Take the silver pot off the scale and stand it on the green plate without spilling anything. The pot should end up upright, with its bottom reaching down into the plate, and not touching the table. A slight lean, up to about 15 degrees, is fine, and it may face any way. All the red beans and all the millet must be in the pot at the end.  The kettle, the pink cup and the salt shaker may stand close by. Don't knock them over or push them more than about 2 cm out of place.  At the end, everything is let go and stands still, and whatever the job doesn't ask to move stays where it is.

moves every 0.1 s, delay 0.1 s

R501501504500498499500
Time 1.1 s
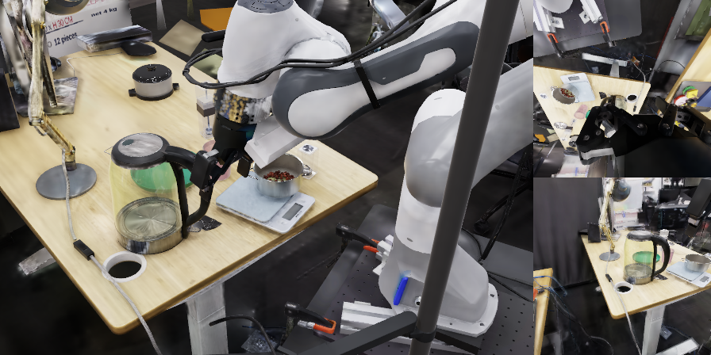C536 R480656450479597513436497423088e611569430

R502503508500495499500
R502504514500493498500
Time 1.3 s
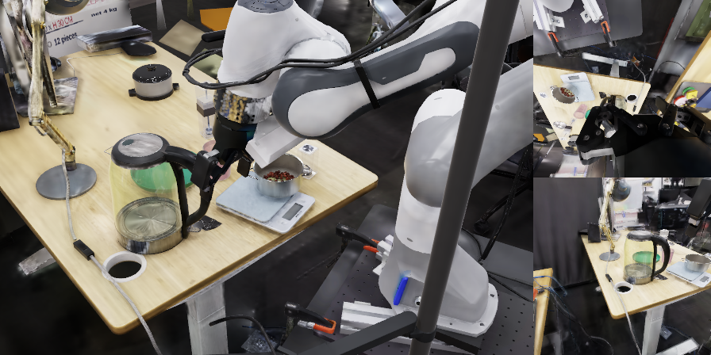C536 R480657450480597513438497421088e611569431

R502505515500491498500
R503508523499491498500
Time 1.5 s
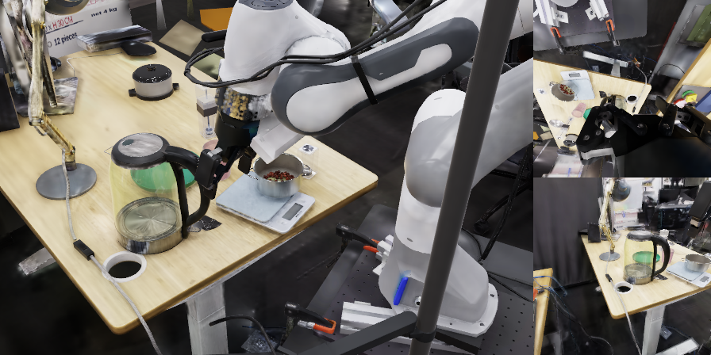C536 R481658453480597512443498418088e611569432

R505511530499491498500
R506512535500491498500
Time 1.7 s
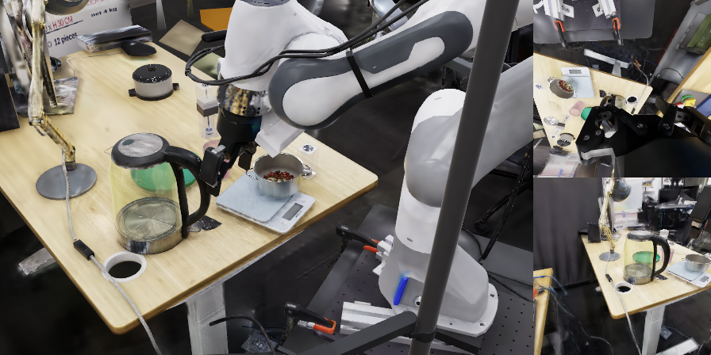C536 R482659458481598510448499414088e609568433

R505511534500491497500
R506510534500491497500
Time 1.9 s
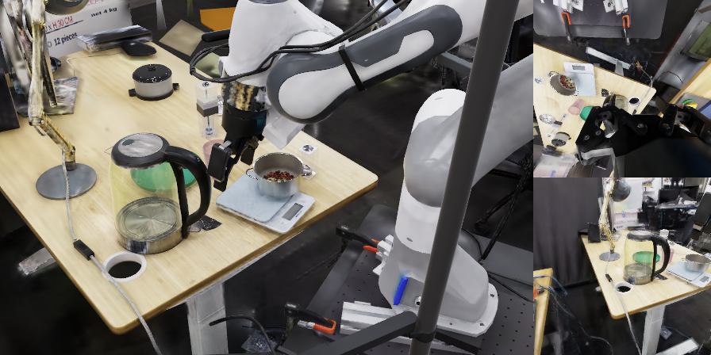C536 R483662465483598509454500411088e608566434

R506511535500491498500
R505511534500491498500
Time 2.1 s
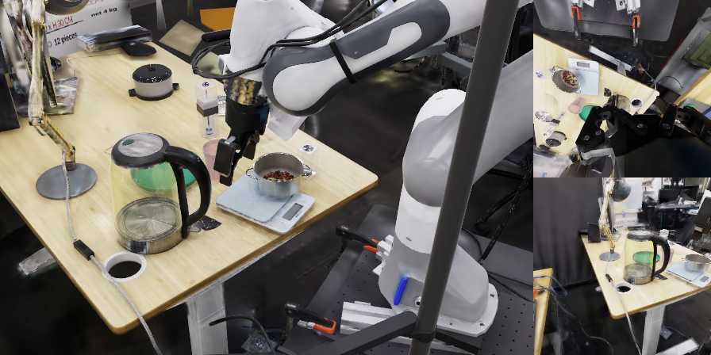C536 R485664472484598507460500408088e605565436

R506512533499491498500
R505511534499491498500
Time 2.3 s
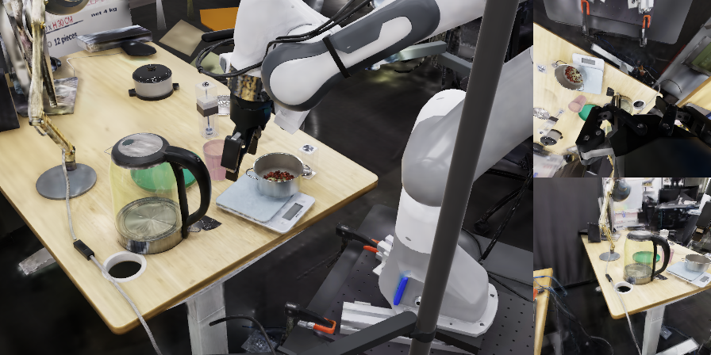C536 R486666479485599506467501406088e603563437

R506510535500491498500
R506510534500491497500
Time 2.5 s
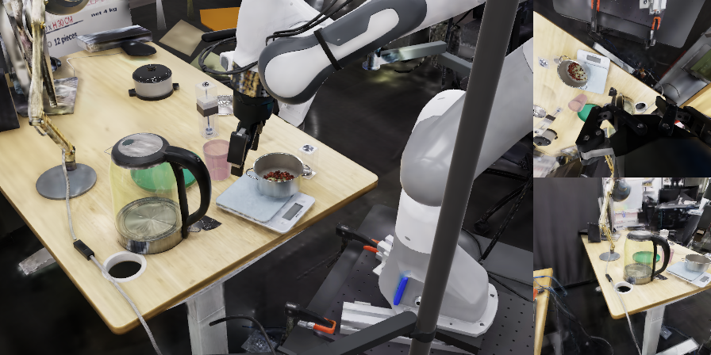C536 R488669486486599505473501404088e599561439

R505511534500491497500
R505511535500490498494
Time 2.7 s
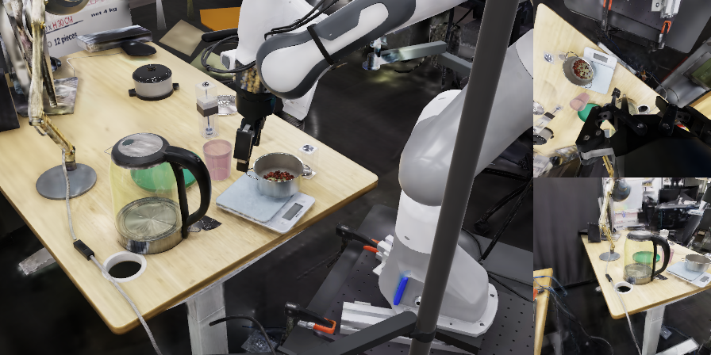C536 R489671493488599504480501402088e595560442

R505511534500490498494
R506511534500491498487
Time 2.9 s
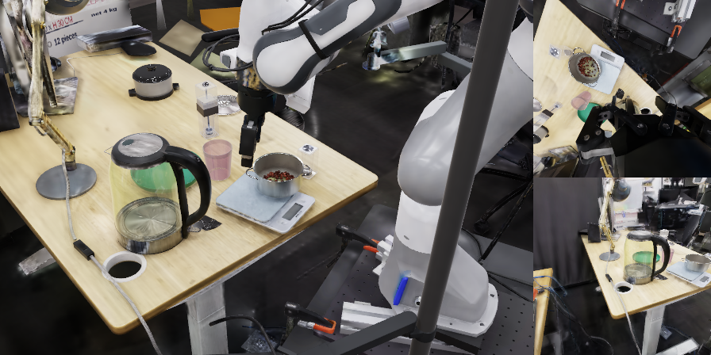C536 R490673500490599503487502401084e591558445

R505511535500491497492
R506511535500491498484
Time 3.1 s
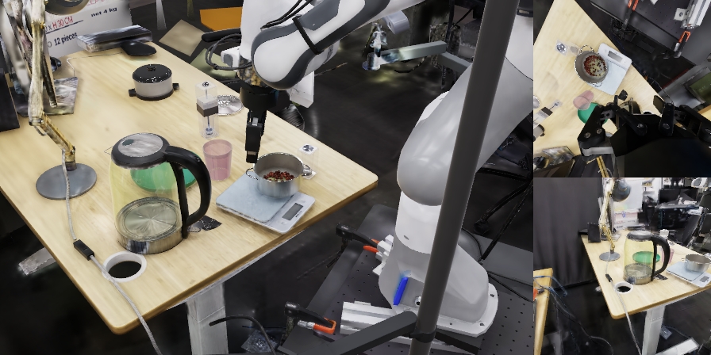C536 R492676506491600502494502400077e587557448

R506511534500491498491
R506511534500491498484
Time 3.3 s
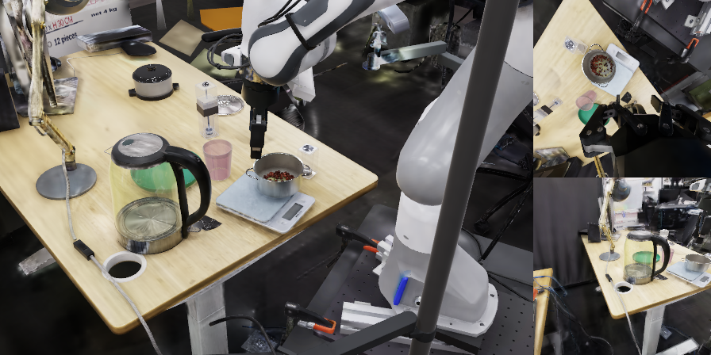C536 R493678513493600502501502400068e582556451

R506512534500491497492
R506511535500491497485
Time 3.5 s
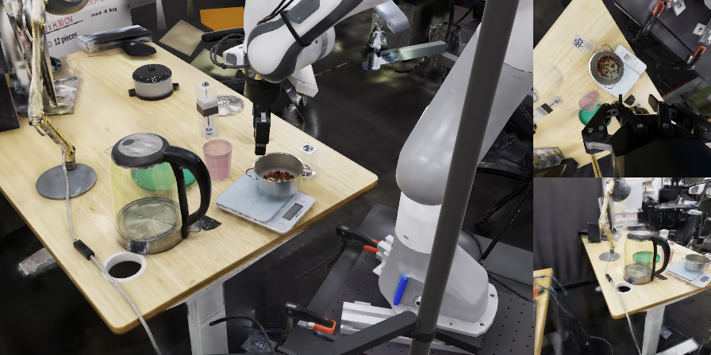C536 R494680520494600501508502400059e578555455

R506511535500491497492
R506512534500491498486
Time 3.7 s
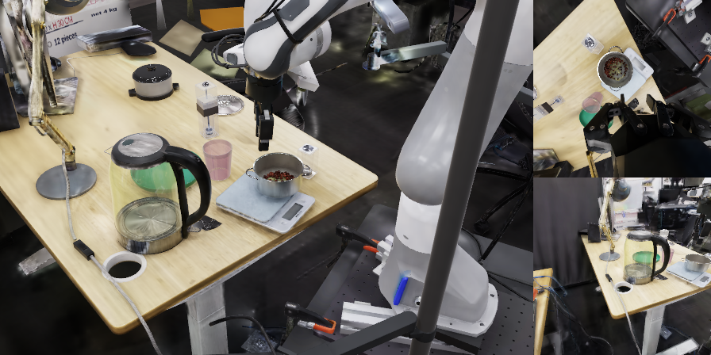C536 R496683527497600501514501401051e573555459

R505514534500491498492
R505516532499493498494
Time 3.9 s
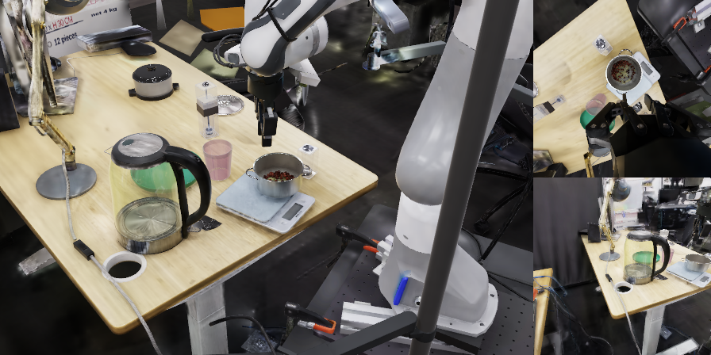C536 R497685534498600501521501402043e568555462

R505516532499494498500
R504516529500497500500
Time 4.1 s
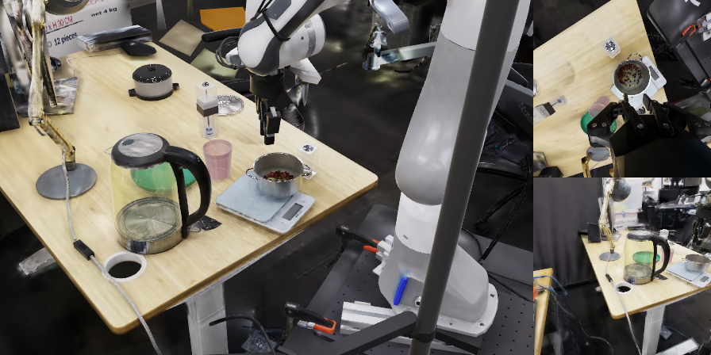C536 R499689541500600500526500403039e562556466

R504514525
R503509515
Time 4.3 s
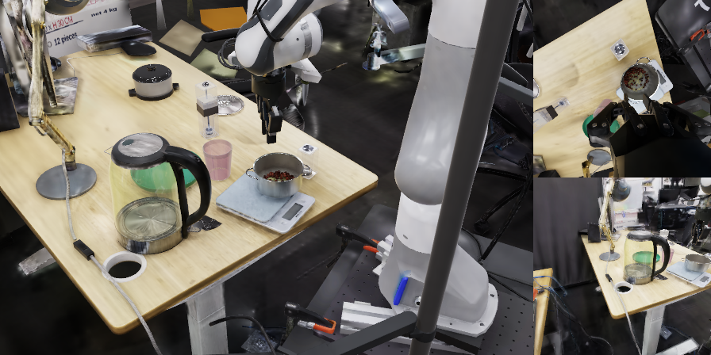C536 R500692546500600500527500404039e557557469

R501507512
R501507511
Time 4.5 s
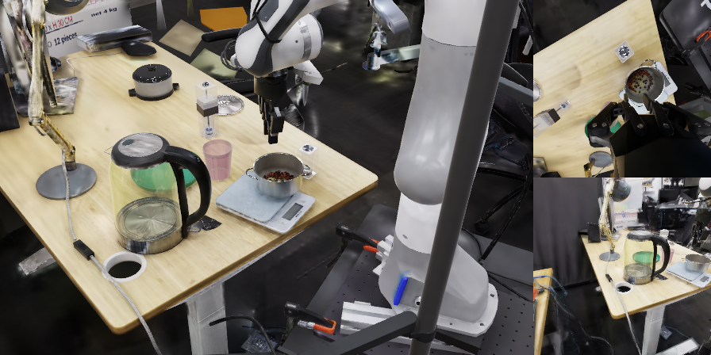C536 R500694549500600500527500404039e555558471

R502509511
R502508509
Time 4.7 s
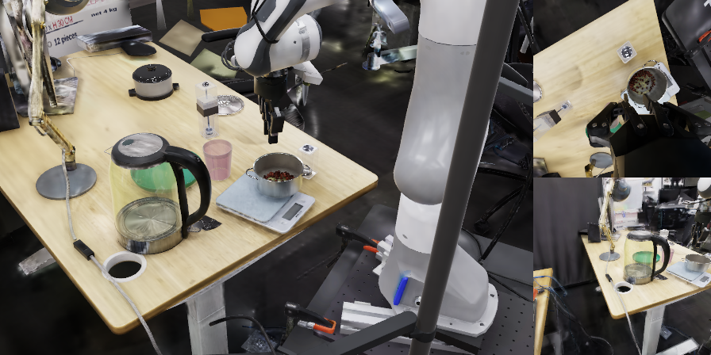C536 R501695551500600500527500404039e553559472

R500505506
R500505506
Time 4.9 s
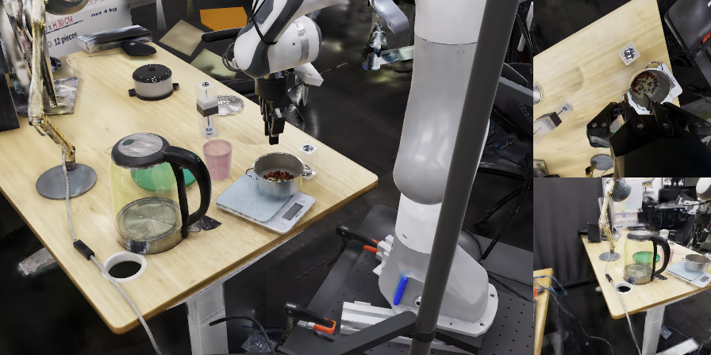C536 R501696553500600500527500404039e551559473

R501506507
R501506507
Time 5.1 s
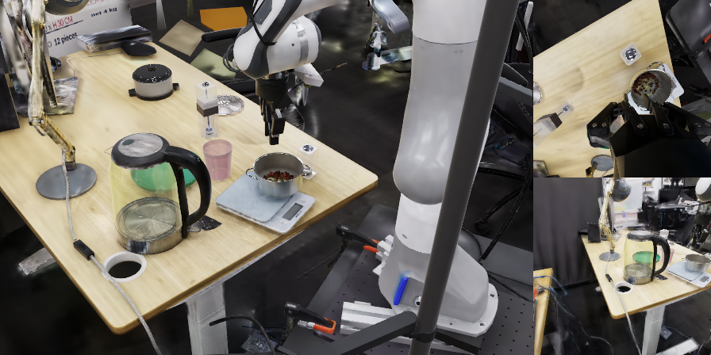C536 R501697554500600500527500404039e550560474

R501505506
R500503503
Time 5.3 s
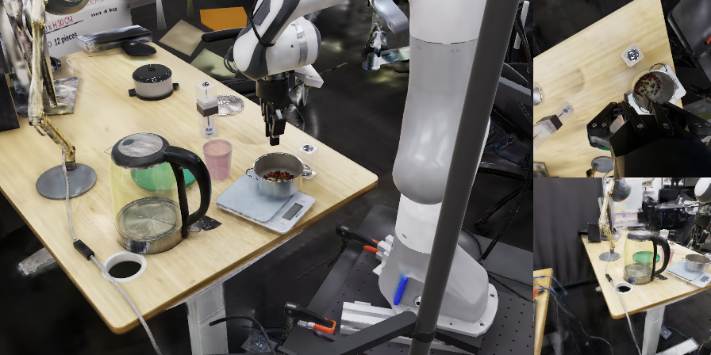C536 R501699555500600500527500404039e549560475

R499501502
hold
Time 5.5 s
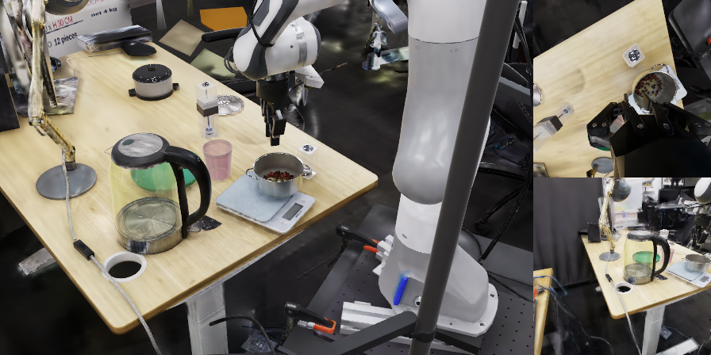C536 R501699555500600500527500404039e549560475

hold
hold
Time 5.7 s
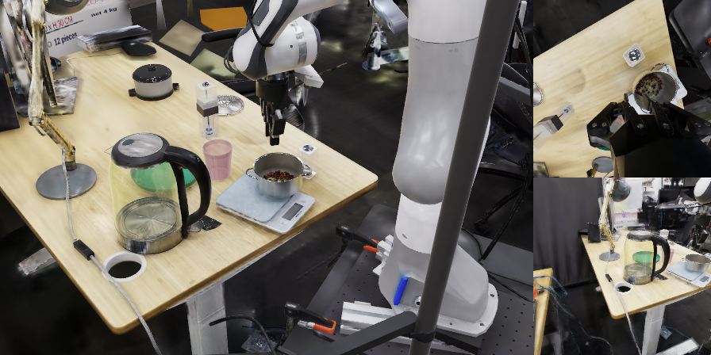C536 R501699555500600500528500404039e549561475

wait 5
R498508498
R496516496
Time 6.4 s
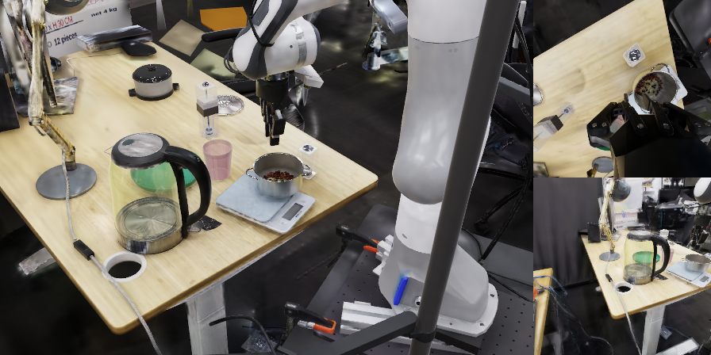C536 R501699555500600500527500404039e548561476

R496527497
R498531499
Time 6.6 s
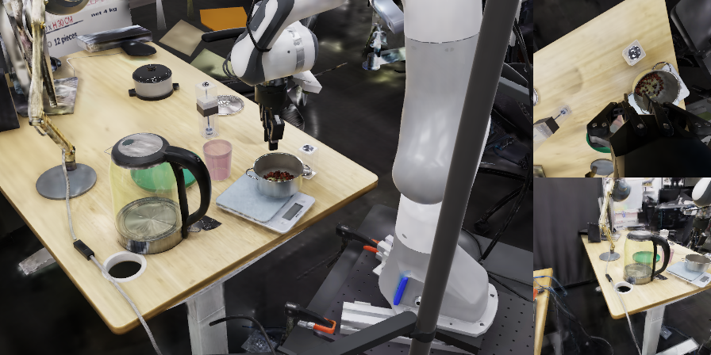C536 R500703554500600500527500404039e545562477

R500526501
R499519501
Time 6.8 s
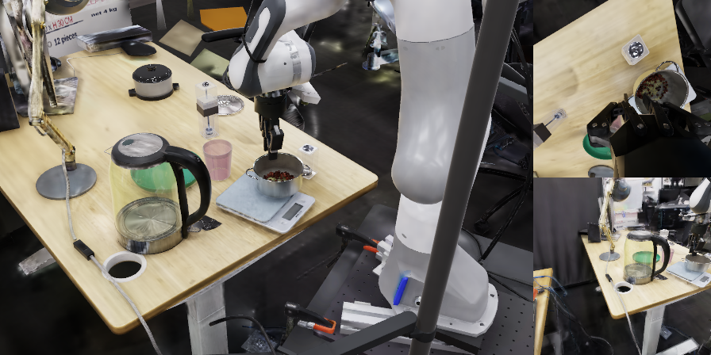C536 R500710554500600500527500404039e542564480

R498510501500500500460
R500507500500500500460
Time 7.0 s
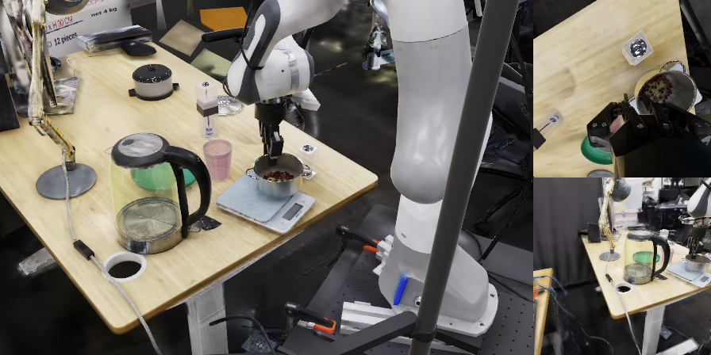C536 R500713554500600500527500404038e539566481

R500503500500500500463
R500500500500500500473
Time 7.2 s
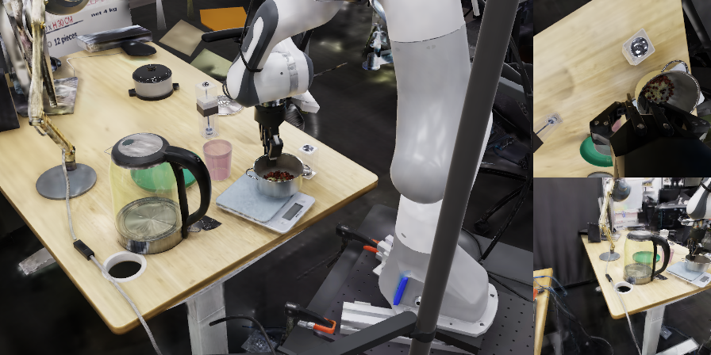C536 R500715554500600500527500404022e538567482

R500499500500500500482
R500499500500500500492
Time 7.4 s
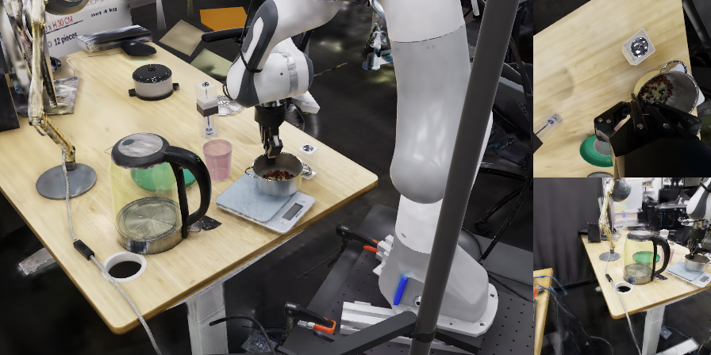C536 R500715554500600500527500404007e538567482

R500499500500500500493
R500499500500500500493
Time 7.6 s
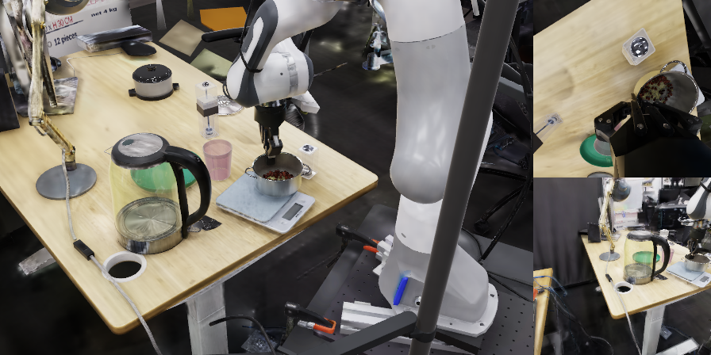C536 R500715554500600500527500404007e538567482

R500494500
R500489500
R501479500
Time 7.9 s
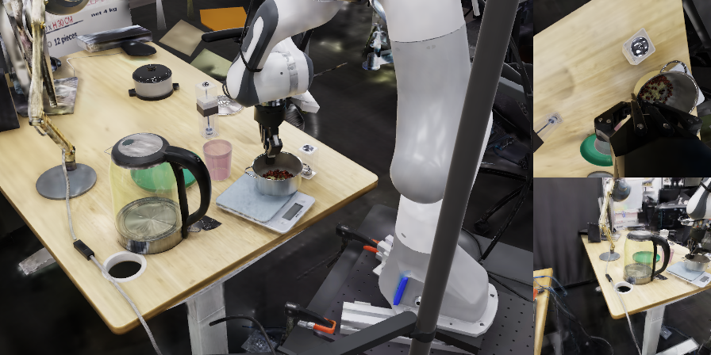C536 R500714555500600500528500404007e539566482

R501472499
R501468498
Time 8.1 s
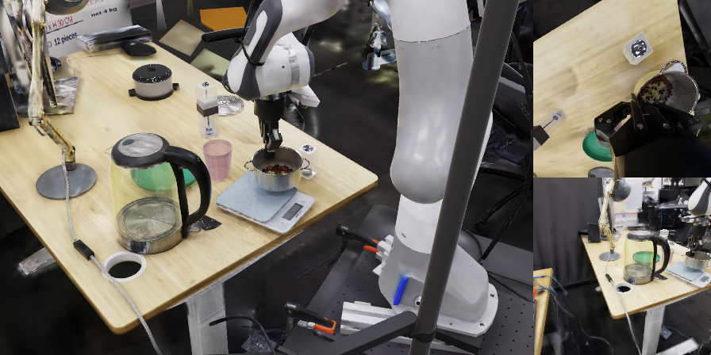C536 R500709555500600500528500404007e542564480

R501468498
R502474499
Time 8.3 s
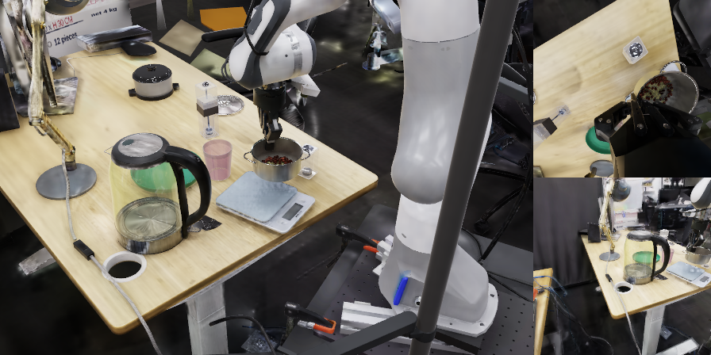C536 R499702555499600500528500404007e546562477

R502480499
R501490499
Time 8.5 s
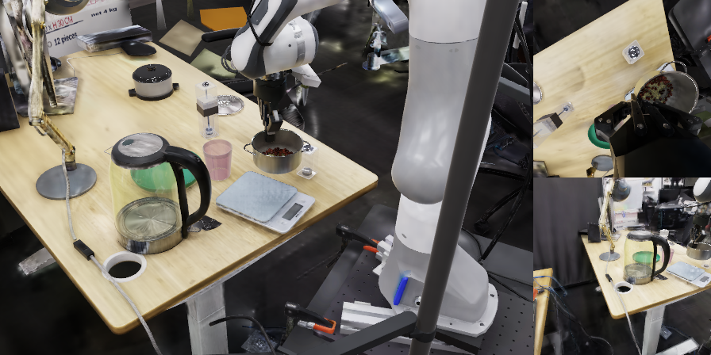C536 R500697555499600500528500404007e549560475

R500497500
hold
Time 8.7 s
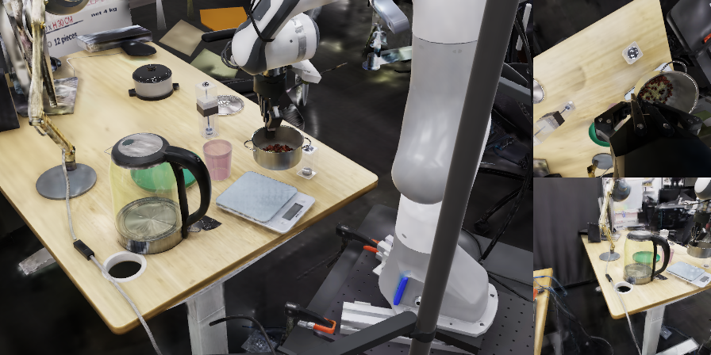C536 R500696554500600500528500404007e551560474

hold
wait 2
R497499501
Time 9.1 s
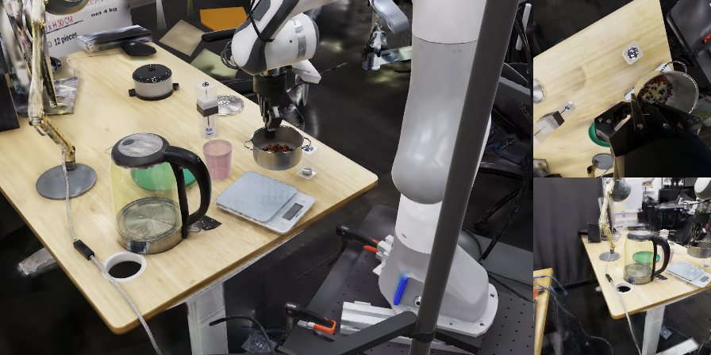C536 R500696554500600500527500404007e550560474

R494497502500499500493
R490495503500498500493
